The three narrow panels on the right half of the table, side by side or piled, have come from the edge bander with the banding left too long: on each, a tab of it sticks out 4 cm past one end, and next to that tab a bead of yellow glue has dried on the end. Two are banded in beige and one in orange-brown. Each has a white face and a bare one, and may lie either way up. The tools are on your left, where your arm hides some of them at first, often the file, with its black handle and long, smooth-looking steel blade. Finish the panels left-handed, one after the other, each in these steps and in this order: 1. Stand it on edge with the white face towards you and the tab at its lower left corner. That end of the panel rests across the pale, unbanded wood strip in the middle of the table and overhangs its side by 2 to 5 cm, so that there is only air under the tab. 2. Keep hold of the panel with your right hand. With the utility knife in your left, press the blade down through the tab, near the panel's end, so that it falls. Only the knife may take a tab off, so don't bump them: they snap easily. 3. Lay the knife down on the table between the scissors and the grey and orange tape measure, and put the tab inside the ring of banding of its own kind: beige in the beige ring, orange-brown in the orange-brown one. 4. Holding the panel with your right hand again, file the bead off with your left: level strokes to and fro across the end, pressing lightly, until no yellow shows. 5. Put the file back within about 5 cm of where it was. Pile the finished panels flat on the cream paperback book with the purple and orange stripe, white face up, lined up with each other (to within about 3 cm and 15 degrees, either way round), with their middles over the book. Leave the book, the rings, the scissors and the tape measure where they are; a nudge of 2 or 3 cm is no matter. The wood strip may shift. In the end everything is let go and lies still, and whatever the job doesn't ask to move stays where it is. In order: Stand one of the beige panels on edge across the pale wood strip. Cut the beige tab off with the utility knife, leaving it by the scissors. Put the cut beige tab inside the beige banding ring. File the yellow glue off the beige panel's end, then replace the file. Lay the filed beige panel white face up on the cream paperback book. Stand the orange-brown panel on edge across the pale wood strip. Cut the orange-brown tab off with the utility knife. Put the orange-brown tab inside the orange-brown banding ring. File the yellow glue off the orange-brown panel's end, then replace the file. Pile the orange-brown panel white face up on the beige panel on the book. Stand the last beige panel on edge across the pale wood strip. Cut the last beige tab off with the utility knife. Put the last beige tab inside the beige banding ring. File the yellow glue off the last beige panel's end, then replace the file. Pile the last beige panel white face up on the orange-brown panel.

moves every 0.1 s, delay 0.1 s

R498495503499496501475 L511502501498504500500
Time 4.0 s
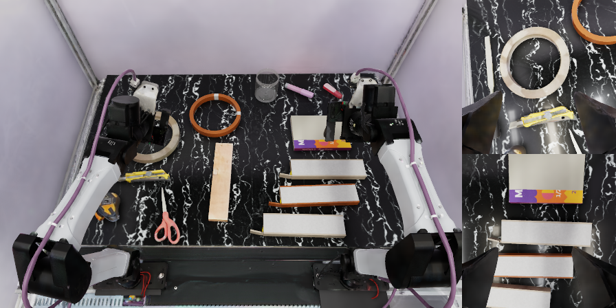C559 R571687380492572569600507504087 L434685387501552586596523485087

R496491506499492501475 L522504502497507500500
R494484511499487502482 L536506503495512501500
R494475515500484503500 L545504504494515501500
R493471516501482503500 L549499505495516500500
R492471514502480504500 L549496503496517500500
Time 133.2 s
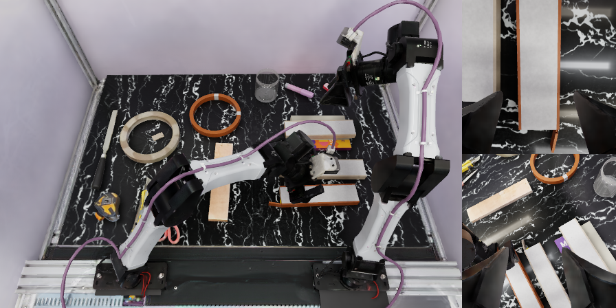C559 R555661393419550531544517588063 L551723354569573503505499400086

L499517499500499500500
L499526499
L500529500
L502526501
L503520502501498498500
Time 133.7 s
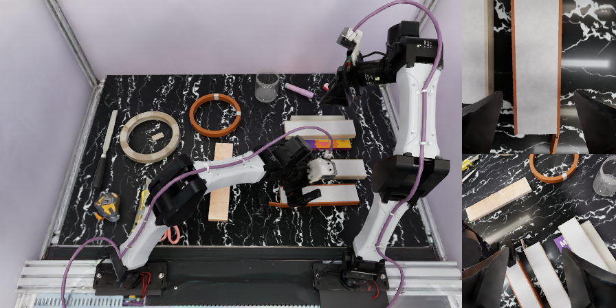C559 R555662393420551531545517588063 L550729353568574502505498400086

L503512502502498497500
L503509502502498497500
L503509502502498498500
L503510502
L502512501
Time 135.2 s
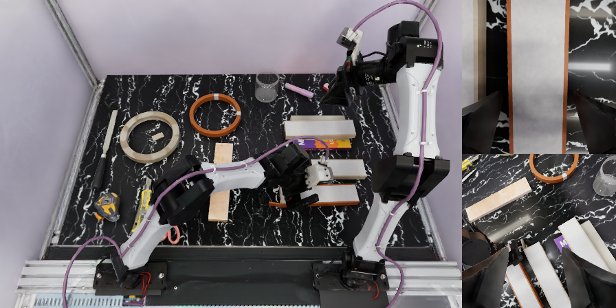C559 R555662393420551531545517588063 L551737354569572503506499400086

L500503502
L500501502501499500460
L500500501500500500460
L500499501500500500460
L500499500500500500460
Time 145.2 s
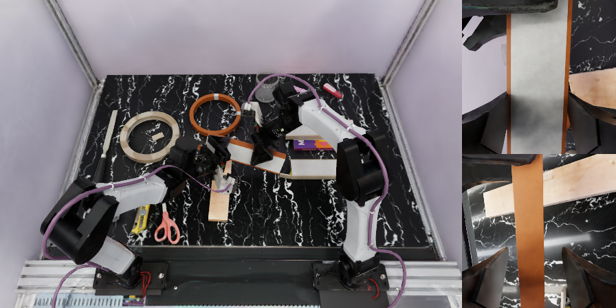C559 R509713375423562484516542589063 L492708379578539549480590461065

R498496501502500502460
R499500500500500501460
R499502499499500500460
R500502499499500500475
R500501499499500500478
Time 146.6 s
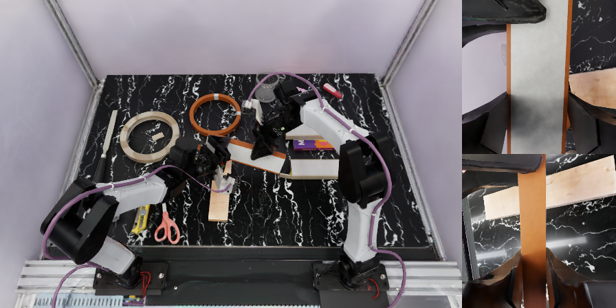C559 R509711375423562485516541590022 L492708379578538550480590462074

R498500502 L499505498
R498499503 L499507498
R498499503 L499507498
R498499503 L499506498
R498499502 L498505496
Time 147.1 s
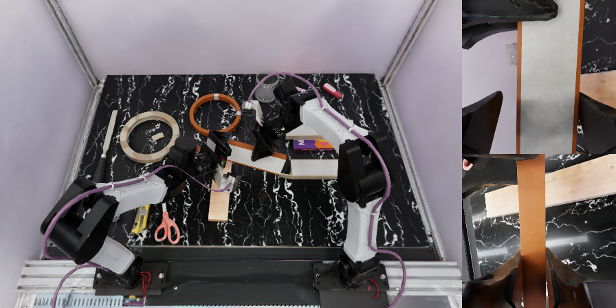C559 R509712375423562484515541590022 L493707380578536550482591463087

R498499502 L497504495
R499499502 L490498484
R499499502 L482492472
R499499502 L481491470
R499500502 L476491466496499501500
R501501502 L474494467494498502500
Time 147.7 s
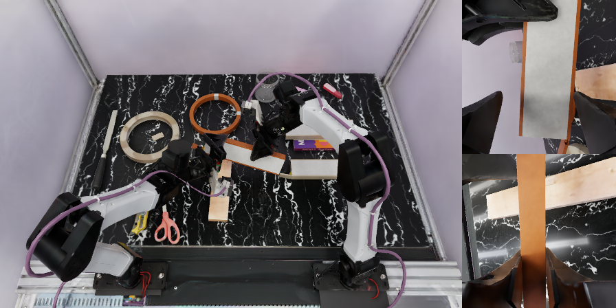C559 R508711375422560484514542590022 L489701375579534551483592465087

R501501501 L475509470491497504500
L472522479485492503500
L469533490479487502500
L463541496475482501500
L457538499474479499500
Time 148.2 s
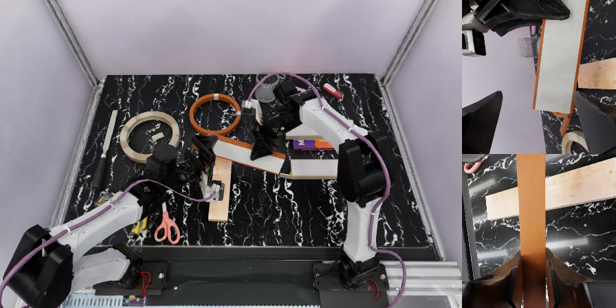C559 R508711375422561484514541590022 L483695368578533553489591460087

L456535498475477498500
L457533497475476497500
L458534495474476496500
L458534493475476496500
L458533492475475495475
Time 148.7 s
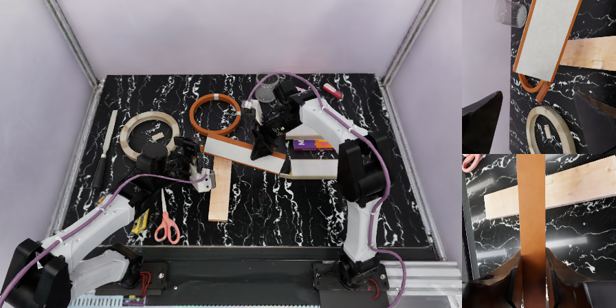C559 R509711376422561485515541590022 L471699370568540562508580440087

L458531490476475495475
L459531488477475494482
L459530487477474494500
R498501496504499499490 L460529485478474494500
R496502493508497498490 L461530484478474493500
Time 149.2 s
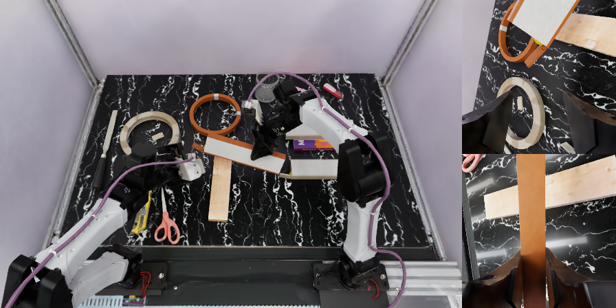C559 R509712376423561485515541590022 L459703369555546570533564431062

R493504487514495496490 L461529483478474493500
R492501483521493495490 L461528482479473493500
R491499484528492496490 L463528480479473492500
R491501488532491496490 L464526479480473492500
R493504495531493497490 L465525479481473492500
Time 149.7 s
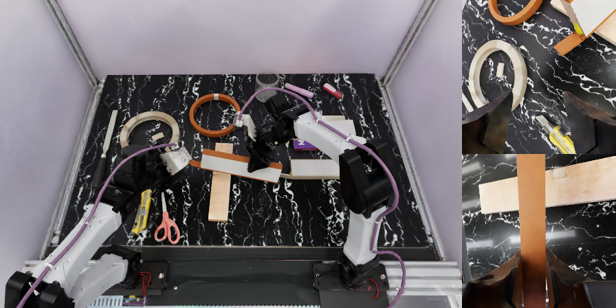C559 R506717367428568487510529595022 L449706366542553574560546434062

R495507502528495498490 L465524478482473492500
R497503509521497499490 L466523477482473492500
R499497514516499501490 L467522476483472491500
R498491516513500502490 L468522475483472491500
R499490513510500502490 L470521475484472491500
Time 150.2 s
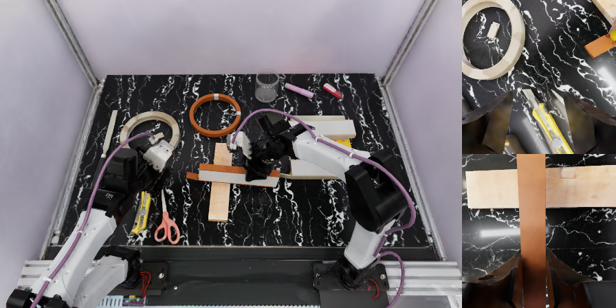C559 R504721363431573496504509599022 L439709361527559576582527449062

R500491509508500502490 L470521474485472491500
R501491507507499502490 L471520473485472491500
R501491506506499502490 L471519473486471491500
R500493505505500501490 L473520472486472491500
R500498503 L479518476488478494500
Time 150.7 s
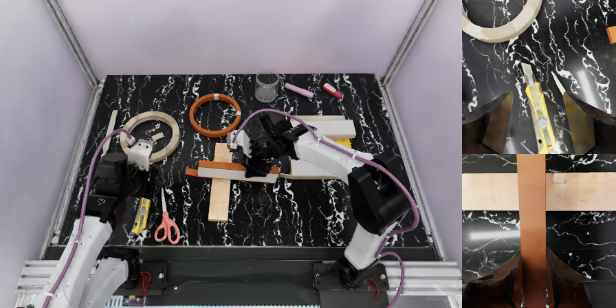C559 R504719365430572500503503600022 L431711356513564576596510475062

L481520478489481495500
R501503500 L483521479489483496500
R501502500 L483522480490484497500
L486522481490487499500
L489524483491491500500
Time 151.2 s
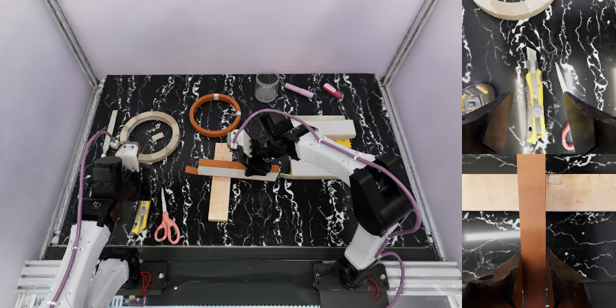C559 R504719366430571502504500600022 L427712352506566575600500493062

L490526485491493502500
L490528486492495502500
L490527487493495503500
L491523489494496503500
L492517491495496503500
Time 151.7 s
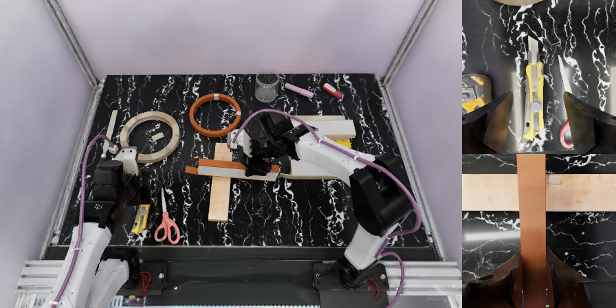C559 R504719366430571502504500600022 L427717350503570572600498497062

L492513493496497503500
L492512494497497503500
L493512493497497503500
L493512493496497503500
L493511493496497503500
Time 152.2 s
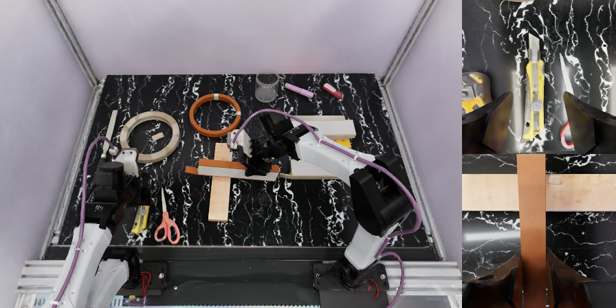C559 R504719366430571502504500600022 L426718349502570571600498498062

L495507495497498502500
L497506496
L498504497
L499503497
L500501498
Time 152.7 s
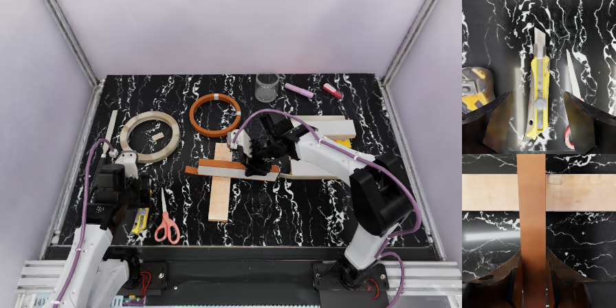C559 R504719366430571502504500600022 L425720348499571570600500501062

hold
hold
hold
hold
hold
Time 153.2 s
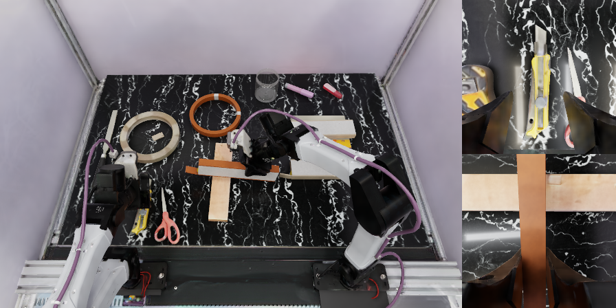C559 R504719366430571502504500600022 L424720348499572569600500501062

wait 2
R500507500 L500508501
R501514500499500499490 L500518501
R502520500499500498490 L499528500
R502523501 L499530503
R502523500500501498490 L499523507504499500500
R502519502 L500515510506500500500
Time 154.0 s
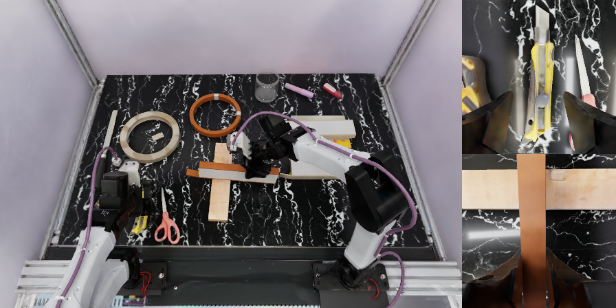C559 R504723365431573500504503600022 L424730345499575566600500502062

R501516503 L500510511506500500500
R501513504 L500508511506500500500
R500512503 L500507510505500500500
R501511502 L500507508505500500500
R501511501 L500506508504500500500
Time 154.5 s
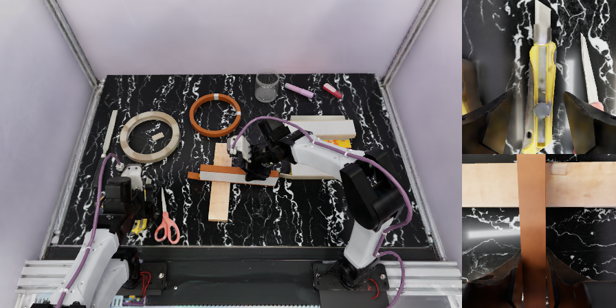C559 R505727366432573501504503600022 L424736346499574567600500502062

R501510501 L500505507504500500500
R501510501 L500505507504500500500
R501509501 L500503507504500500500
R502507501 L500501506504500500500
R502506500 L500499507504500500500
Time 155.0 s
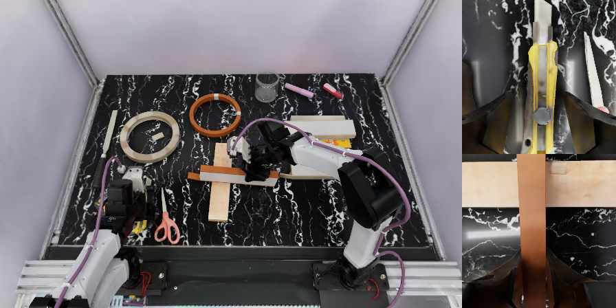C559 R504728366432573501504502600022 L424739346499574568600500502062

R502506500 L500498506503500500500
R502506500 L500499505
R502505500 L500499504
R501502501 L500499504
L500499503
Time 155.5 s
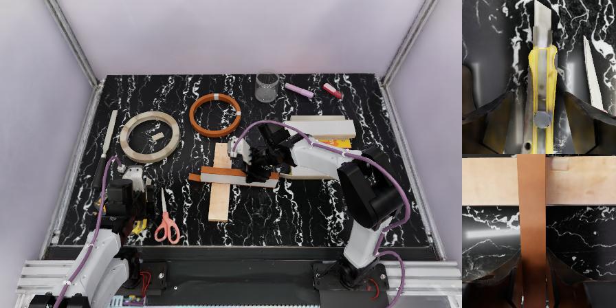C559 R505730366432573502505502600022 L424738347499572569600500502062

L500499501501500500460
L500500500500500500460
L500500499500500500460
L500501499499500500465
L500501499500500500465
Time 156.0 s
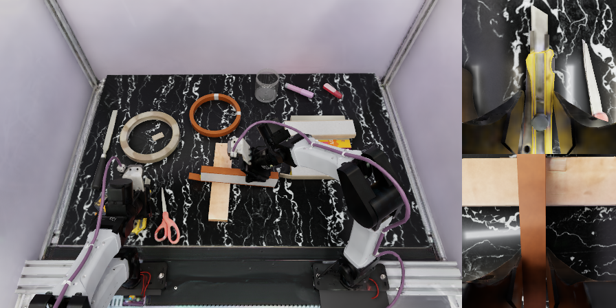C559 R505730366432573502505501600022 L424738348499571570600500502036

L500501499499500500465
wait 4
L500489499
L500477499
L501456499
L501437501500500498490
L508439506502498492490
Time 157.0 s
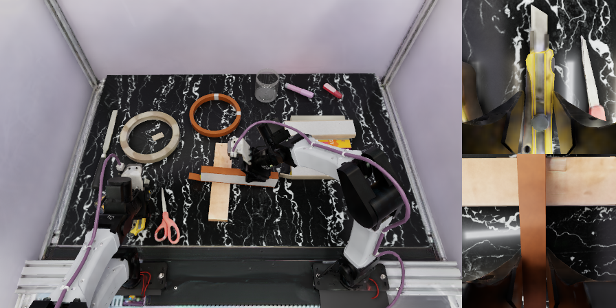C559 R505730366432573502505501600022 L424733347499573568600500502036

L515454505501496486490
L522478501498495479490
L528486502498494474490
L531483508499493471490
L533477512501493469490
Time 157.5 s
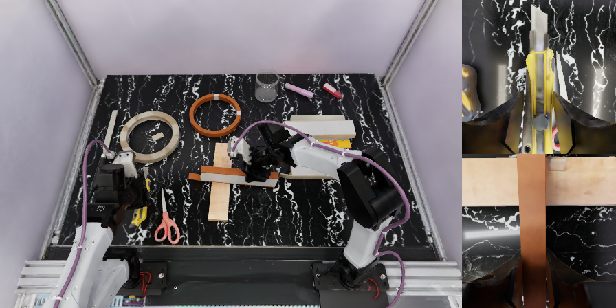C559 R505730366432573502505501600022 L428721349506572569599485508036

L533472515502493468490
L534469517503493467490
L534466518503493467490
L534462520504493467490
L533460519503493467490
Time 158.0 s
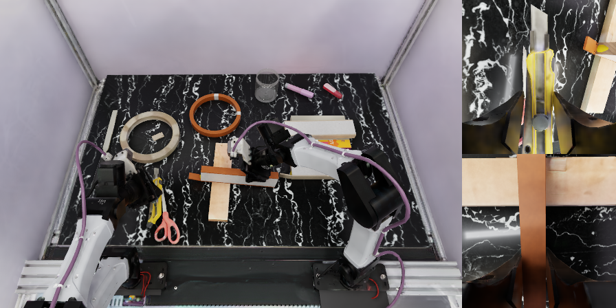C559 R505730366432573502505501600022 L438720350522572565587455520036

L532459519502494467490
L531458517501494467490
L530457517500495467490
L529455515499496468490
L528454514498497468490
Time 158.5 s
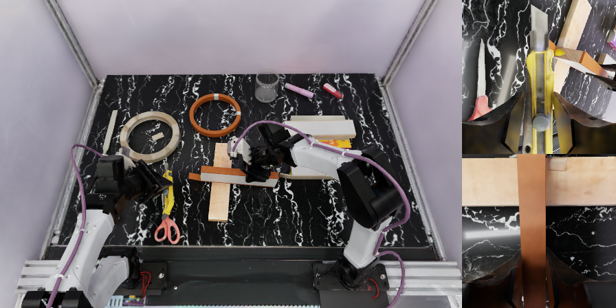C559 R505730366432573502505501600022 L447715353538566564565431532036

L527453513498497468490
L527453511497498468490
L525453510495498468490
L524452509494499468490
L522454509494500469490
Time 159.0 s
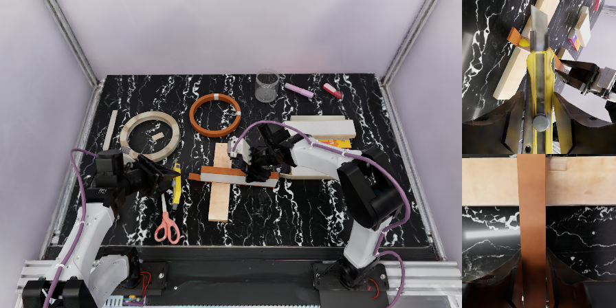C559 R505730366432573502505501600022 L454707355553558561537419545036

L522455507494501470490
L521468508497502476490
L519477508500502482490
L518486508502503488490
L517493505503503491490
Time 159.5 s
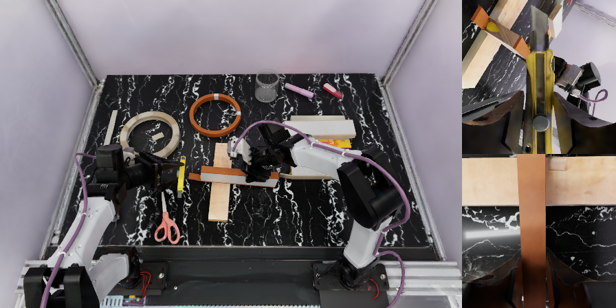C559 R505730366432573502505501600022 L459701359564549559514417554036

L514494502502504493490
L511493502503503494490
L509493503504503496490
L510496502504503496490
L510498501503503497490
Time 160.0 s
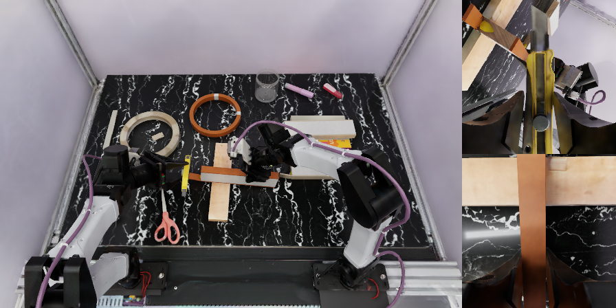C559 R505730366432573502505501600022 L461703360566546559511416554036

L509499502503502497490
L507495503504502497490
L506493503504502498490
L505491502504502498490
L505491502503502498490
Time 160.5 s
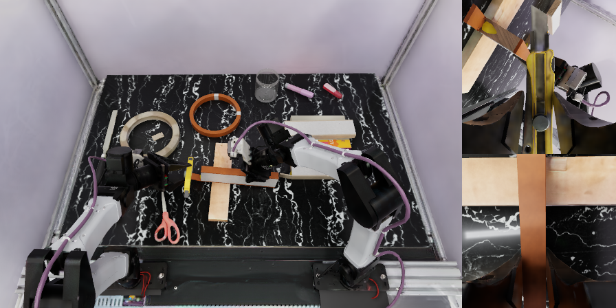C559 R505730366432573502505501600022 L463705360567546558511416554036

L504491501503502498490
L504491501503502498490
L504492501503501498490
L504492500502501498490
L503494500
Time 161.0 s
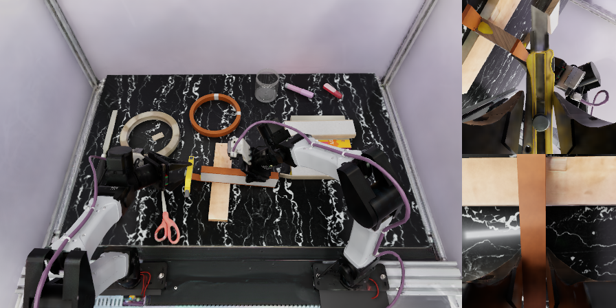C559 R505730366432573502505501600022 L464704360568544558510416553036

L501496500
L500496500
L500497500
L500497499
L500497499
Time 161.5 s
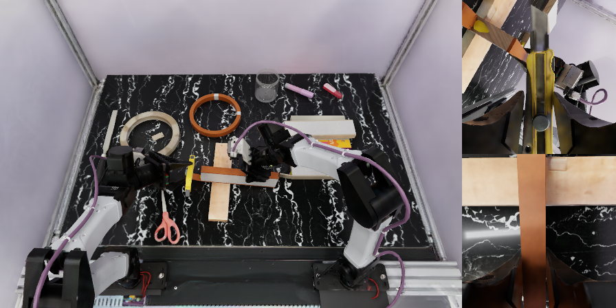C559 R505730366432573502505501600022 L464704360569544558510415552036

L500497499
L500498500
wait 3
L501504494501501500490
L503507488
L504516480501502500490
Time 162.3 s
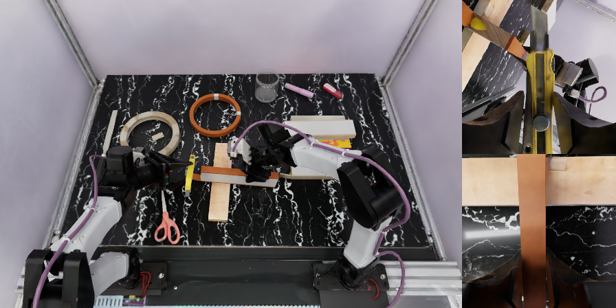C559 R505730366432573502505501600022 L464703360569542558509415551036

L504527474
L503533478
L501531485
L499520495
L498513499
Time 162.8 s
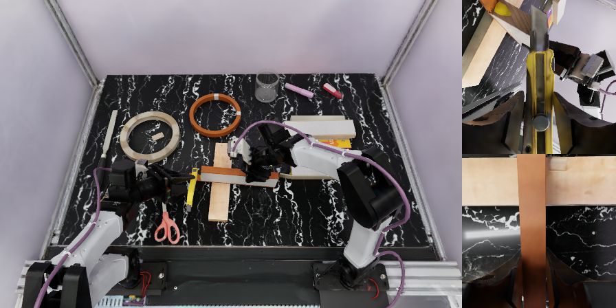C559 R505730366432573502505501600022 L466709352571542557511414550036

L498511500
L498514499
L498521498
L498525498
L497528498
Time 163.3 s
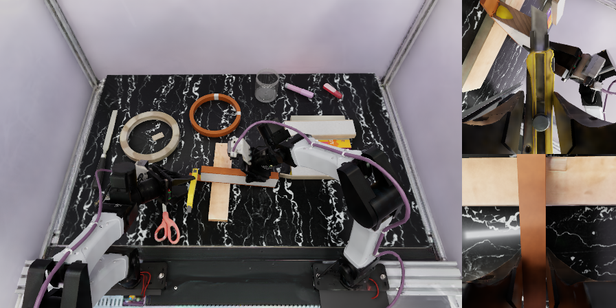C559 R505730366432573502505501600022 L466711353571541557510413549036

L497525498
L498519499
L497515499
L497514499
L497516498
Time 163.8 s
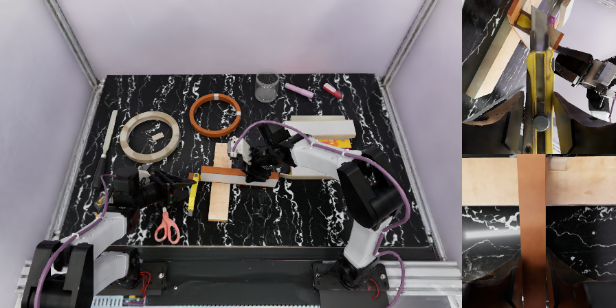C559 R505730366432573502505501600022 L466717353571542557511414550036

L497517497
L496516497
L496515497
L496512497
L497511497
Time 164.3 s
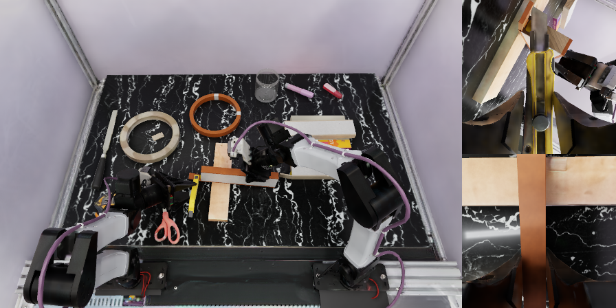C559 R505730366432573502505501600022 L466720353571541557510414550036

L497510496
L497510496
L497510495
L497510495
L497509495
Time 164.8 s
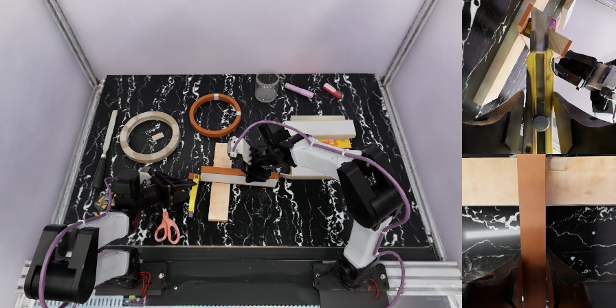C559 R505730366432573502505501600022 L465721353571541558510413549036

L498508496
L498507496
L499507497
L499505498
hold
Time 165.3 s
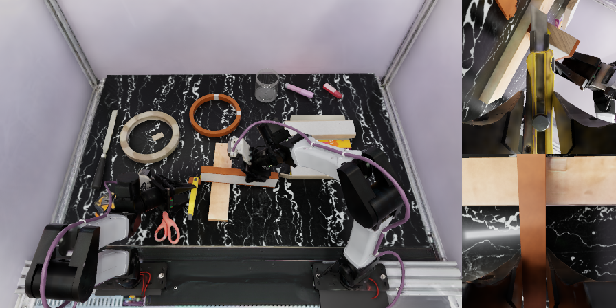C559 R505730366432573502505501600022 L465723352571542557510414550036

hold
L499498502
L499498502
L500497502
L500497503
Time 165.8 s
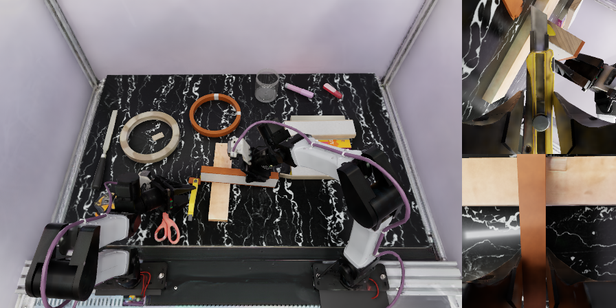C559 R505730366432573502505501600022 L465724351571543556510415552036

L500497503
L500497502
L500497503
L500489503502500500490
L499481502
L497463503
L494451503501501499490
L489447501499501500490
